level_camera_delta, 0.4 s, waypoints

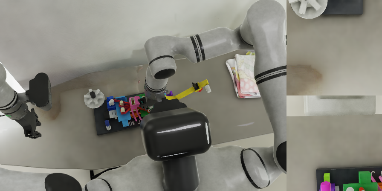R 26 758 369, -4 99 14, -98 0 -22, 24. L -340 738 278, 0 100 0, 22 0 -98, 32. Camera 870, 0 88 48, 100 0 0

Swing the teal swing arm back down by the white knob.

R500501500500500499476 L500500500500500500499
